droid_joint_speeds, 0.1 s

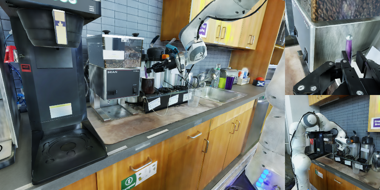R joints -6 2 -7 -128 87 118 45, 618 52 255, 53 78 -35, 85 -51 15, 22. Camera -27 610 350, 75 -60 -28, -62 -78 4

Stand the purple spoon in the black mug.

[0.00, 0.00, 0.00, 0.00, 0.00, 0.00, 0.00, 0.70]
